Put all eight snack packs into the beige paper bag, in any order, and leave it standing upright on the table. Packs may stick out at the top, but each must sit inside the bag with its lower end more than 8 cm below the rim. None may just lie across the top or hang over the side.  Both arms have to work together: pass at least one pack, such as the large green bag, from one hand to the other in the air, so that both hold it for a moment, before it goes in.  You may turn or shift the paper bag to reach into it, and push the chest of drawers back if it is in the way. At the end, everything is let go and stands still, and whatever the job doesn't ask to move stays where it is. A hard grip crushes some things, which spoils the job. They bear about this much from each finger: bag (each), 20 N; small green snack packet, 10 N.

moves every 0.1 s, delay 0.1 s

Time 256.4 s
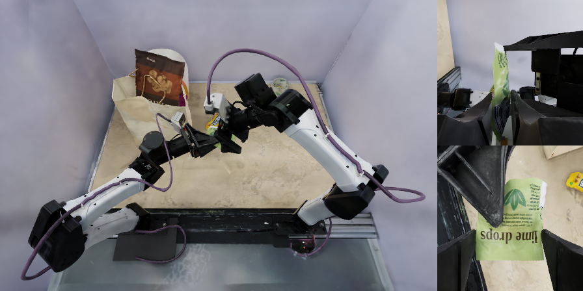C562 R499641331434574514521501598081 L497641331589498546497400502015

hold
hold
hold
hold
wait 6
R500501501500500500514
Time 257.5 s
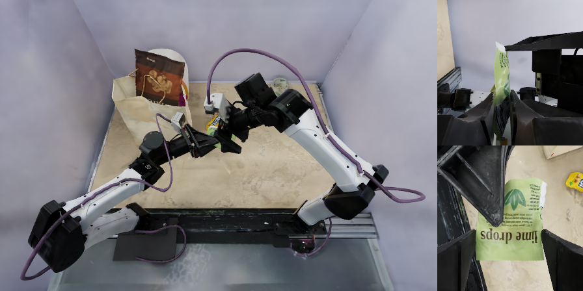C562 R499641331434574514521500598081 L497641331588498547497400502014

R500501500500500500507
R500501500500500500505
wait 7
R510490498
R520479496
R525474495
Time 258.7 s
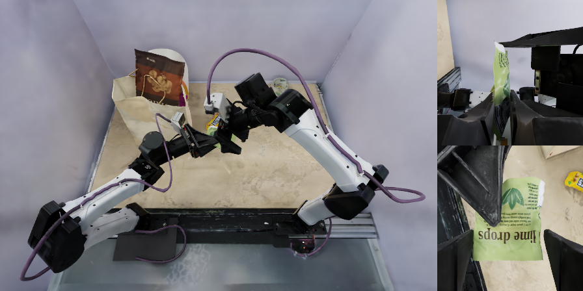C562 R500640331435574515522500598088 L497641330588498547497400501014

R522477506501504500500 L486496503503498505500
R515488515502508498500 L472491506505497510500
R510498516501508496500 L469489505506497512500
R501508525502511496500 L469485507508497513500
R494516534503515496500 L476493504507499516500
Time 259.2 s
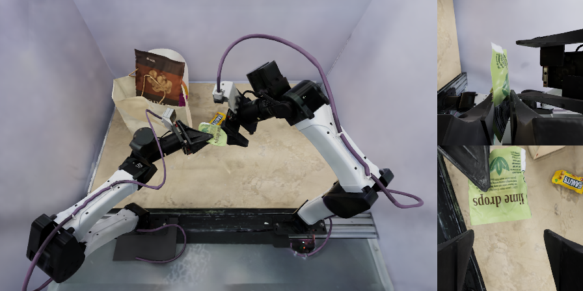C562 R504634336435573523529496596088 L488635333585501552505400494014

R489521541504518496500 L477502506505499518500
R490518536504516497500 L481505506503499515500
R487523536504517498500 L479502504504499515500
R485525536504518499500 L477500504505499516500
R482527539505520499500 L472495506507497517500
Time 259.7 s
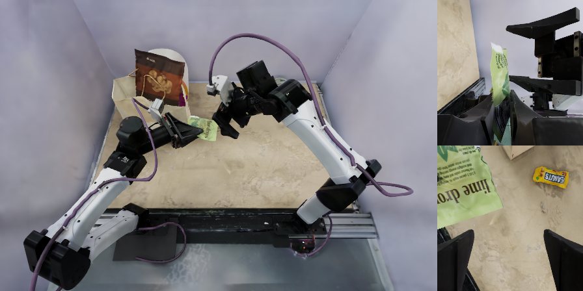C562 R501639348442573536543491590088 L481635337582512556520402491014

R480530542506521500500 L468491506508496518500
R480532543507523500500 L467492505508496519500
R483530539507522501500 L469495504506496519500
R484528539508523502500 L467495505506496519500
R485529540508524503500 L466496507505496519500
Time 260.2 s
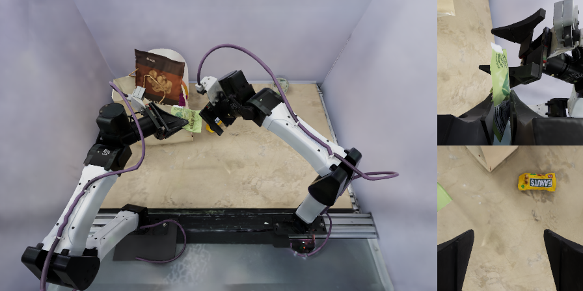C562 R494651360451571551561485578088 L469629342574519565539410482014

R488528537507523503500 L467498508504495518500
R490532537507523504500 L466498509503495518500
R493534537507523504500 L465498509502496518500
R495534536507523505500 L463495510503495518500
R497534537507523506500 L461493511502496518500
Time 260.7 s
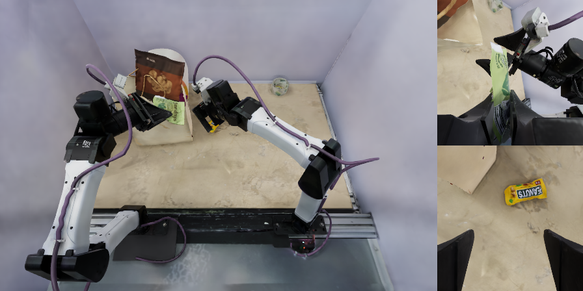C562 R490662372463566566577483561088 L455624348561527574558421481014

R499534536507522507500 L461493509502497518500
R501535536507522507500 L460491510501498518500
R503524528506518506500 L472497504500500513500
R505524526506518506500 L474497504499501513500
R507524525506519506500 L473495505499501513500
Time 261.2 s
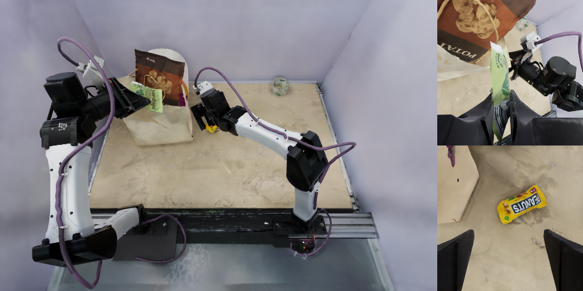C562 R488674382472560575588485545088 L441619353550534579573434482014

R509528528507521506500 L466488511500500515500
R510526523505518504500 L474491508500500512500
R511529520505519504500 L475495509498501513500
R512526519507520505500 L474495511497500515500
R511526519508522505500 L467491517498498517500
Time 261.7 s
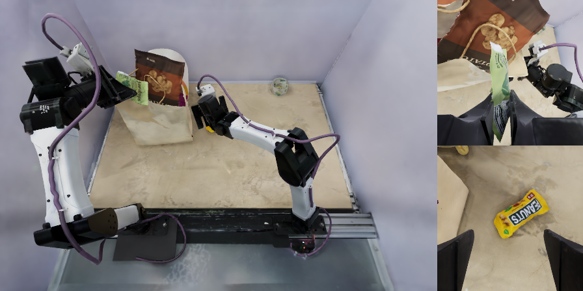C562 R488683389482553583596489527088 L429611360542540582584449482014

R511531516509524505500 L464494523497496520500
R510534513509525505500 L463500523496495521500
R509528508509523505500 L468503520495495519500
R507530503510522505500 L470508520494495519500
R507529500511521505500 L473510518494495518500
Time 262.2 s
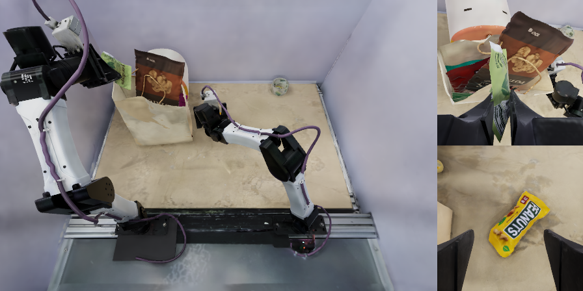C562 R489693393497547588600493507088 L419608371529546584593467486014

R509530499511520504500 L475510517494495518500
R510524499508517503500 L483511511495497514500
R511514500506513501500 L487514507495497512500
R511504501505509501500 L489515505495498510500
R511501501504507500500 L490514506496498509500
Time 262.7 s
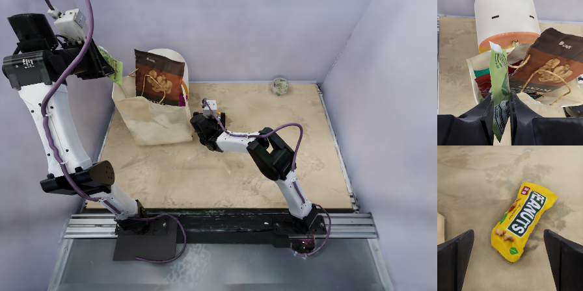C562 R489699393507540592600497494088 L412609377517551584598483491014

R510503500502506499500 L491514508496498508500
R511505498501506498500 L492514509497498508500
R509506498500505498500 L492513509497499507500
R507506498500503498500 L492513510497499507500
R504506498 L492512511498499507500
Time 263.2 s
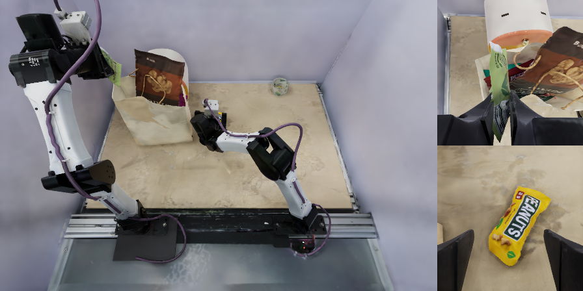C562 R491699394511537592599499488088 L411612378512554583599490492014

R502505498 L493511510498499505500
R500503499 L495509508499499504500
L495508506499499503500
L496508506
L497505504
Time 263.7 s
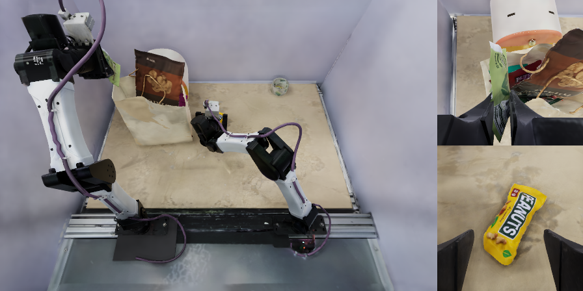C562 R492700393513537592599497488088 L410614380509555583600494494014

L498504503
L499504503
L499504502
L500503501
L499502501
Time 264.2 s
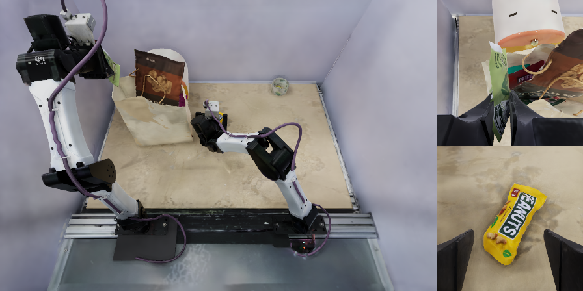C562 R492700393512537592599497488088 L409614381508556583600496494014

L500502501
hold
hold
R498511505500498500500 L501507497500507502500
R497521510500497500500 L502513494500513505500
R498529512499497499500 L503518492501517506500
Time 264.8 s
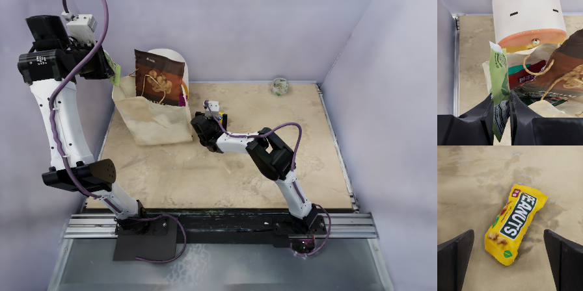C562 R491701394512537592599498488088 L409619382510558581599497490014

R500533512499497499500 L504510488505519507500
R500519510 L505500488510520508500
R501503510 L506495489512522508500
R504501507 L507496491512524508500
R504501506 L507500492510524508500
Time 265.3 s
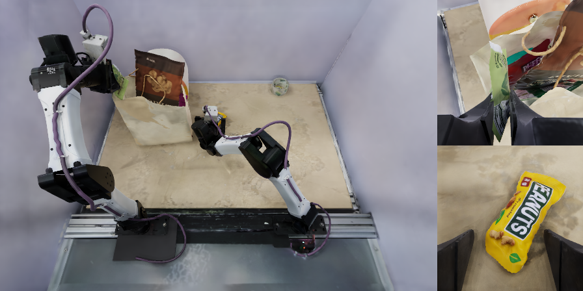C562 R489709395509537592600498491087 L409629379522560577595504469014

R504501505 L508505493509526509500
R505501505 L509506493508528510500
R504501505 L510505493507529511500
R503502503 L510505494505529511500
R501501501 L511511496499527511500
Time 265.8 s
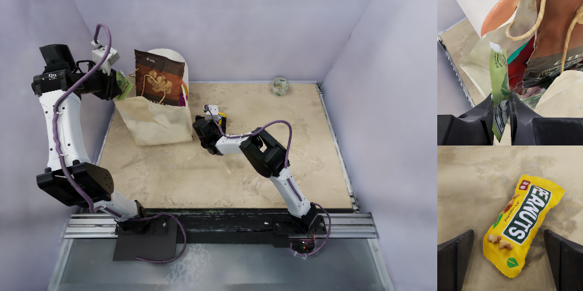C562 R490709396509537592600498491087 L410635379537560571579521442014

L510517498494525511500
L509512497494518507500
L510509495491512505500
L512506492489506504500
L510505494487502504500
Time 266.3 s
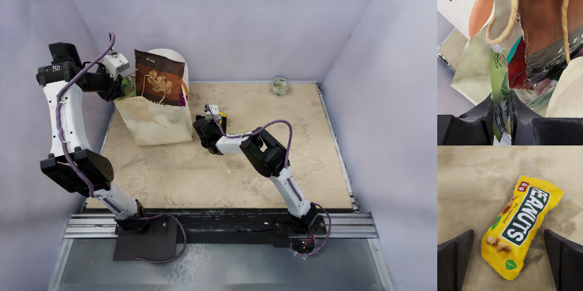C562 R491709396509537592600498491087 L410639382541568561566525429014

L508507493487500503500
L508508493487498502500
L507508492486495501500
L507508492485493501500
L507508491485492500500
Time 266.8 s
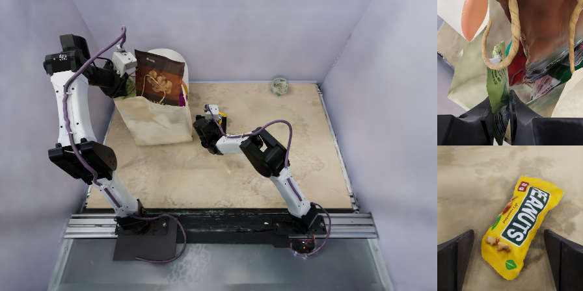C562 R491709396509537592600498491087 L411642384535577554565521427014

L507507490488494498500
L507505489491496497500
L506501489494497497500
L505498489495498497500
L505497490496498497500
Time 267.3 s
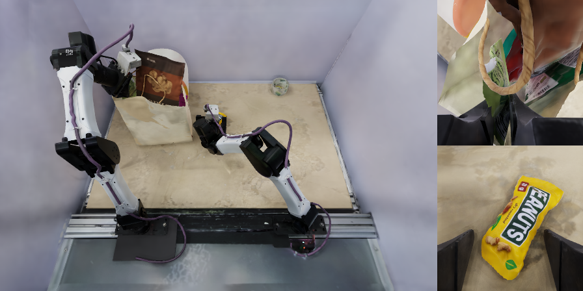C562 R491709396509537592600498491087 L412644384532581549568517428014

L505497490496498497500
L505498491497499497500
L504498493498499498500
L503499496
L502498498
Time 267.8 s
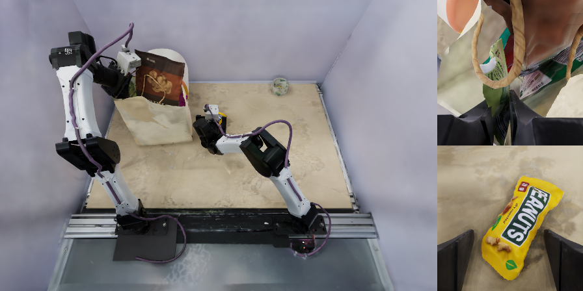C562 R490709396509537592600498491087 L412644382532583546570513429014

L501498499
L501497500
L501497500
L501497500
L501498500
L501498500
L501498500
L501498500
L500498500
hold
L500498500
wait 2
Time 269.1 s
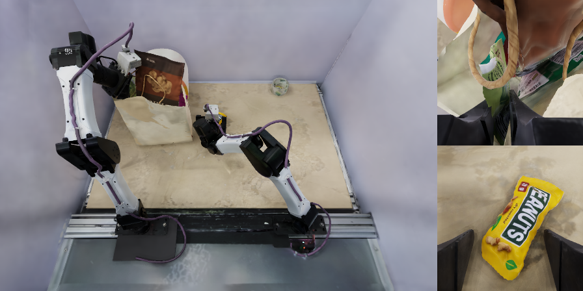C562 R490709396509537592600498491087 L413644381533582547570512429014

hold
hold
hold
hold
R501501500500500499495 L500501500500500500509
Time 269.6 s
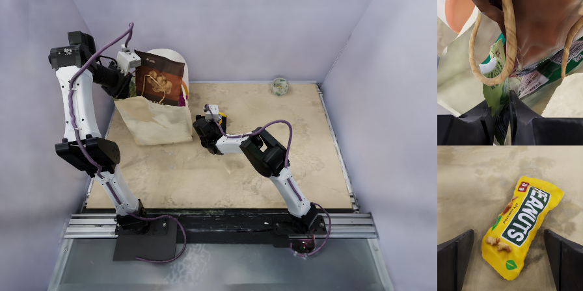C562 R490709396509537592600498491087 L413643381533582547570513429014

R500501500500500500495 L500501500500500500509
R501501500500500500491 L500500500500500500507
R501501500500501499491
R501501500500501499491
R501501499500501499491
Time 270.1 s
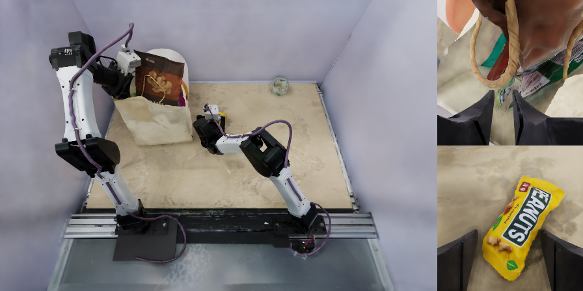C562 R490709397509537592600498492075 L413644382533582547570513429022

R502501499500501499491
R503501500500501500491
R503501500500501500492
R503501499500501500495
R502501499
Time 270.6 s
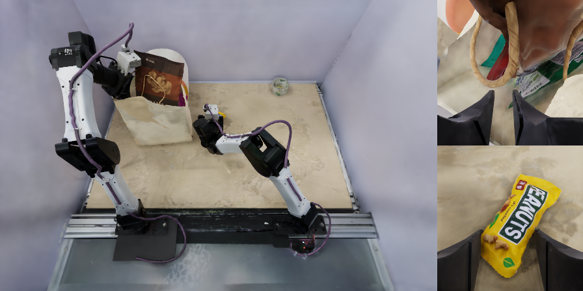C562 R490709397509537592600498492062 L413644382533582547570513429022

R502501499
R502501499
R502501499
R502501499500501500495 L500500499499500500508
R502501499500501500495 L500501500499500500507
R502501499500501500494 L500502500499500500505
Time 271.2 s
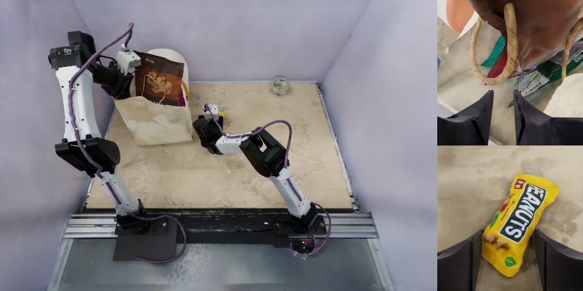C562 R490709397509537592600498491058 L413642381532582548570514429029

L500505500
L499505501
L499505501
L499505501
L499505501
R500501499499500499495 L500505501
R500501499499500499495 L500505501
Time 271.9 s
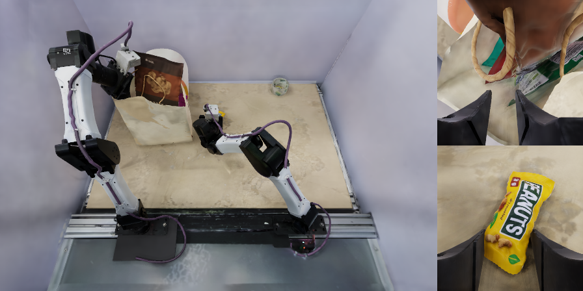C562 R490709397510537592600498491055 L413642381532582548570514429029

R500501499499499499494 L499505501
L499505501
L500505501
L500504501
L500504501
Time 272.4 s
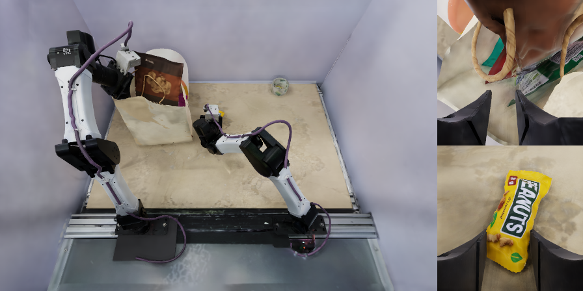C562 R490709397510537592600498490050 L413642381532582548570514429029

L500504500
R500501499499499499495 L500502499
R500501499499499499495 L500501498
R500501499499499499495 L500501498
L500501498
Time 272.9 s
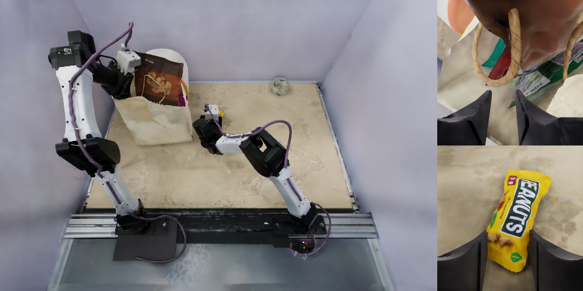C562 R490709397510537592600498490047 L413643382533582548570514429029

L500501498
L500501498
R500501499500499499495 L500501498
R500501499500499499506 L500501498
hold
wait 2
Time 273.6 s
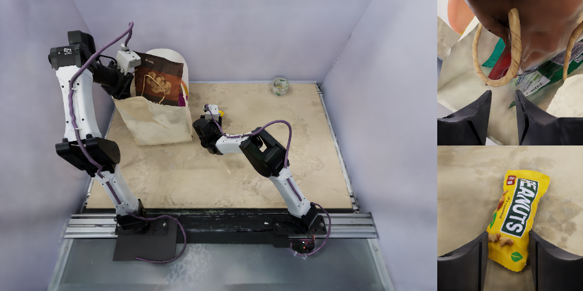C562 R490709397510537592600498491046 L413643382533582548570513429029

hold
hold
hold
hold
hold
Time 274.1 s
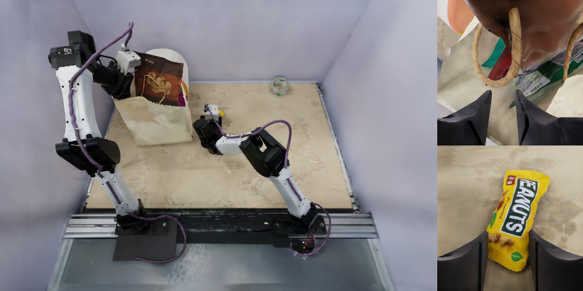C562 R490709397509537593600497491045 L413643382533582547570513429029

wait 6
R500501499499500500506
hold
hold
R500500500499500500506 L500490500505498495500
L500481500510496491500
R500491500 L500471500514493487500
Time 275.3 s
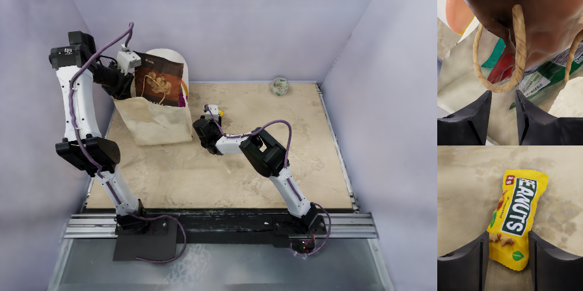C562 R490709397509537593600498491044 L413644382535581548570512429029

R500482500 L499461499517490484500
R500473500 L497454502520488483500
R499464500 L495449504523487482500
R497456502501500503500 L494447504522486482500
R494448505503501505500 L495447503521485482500
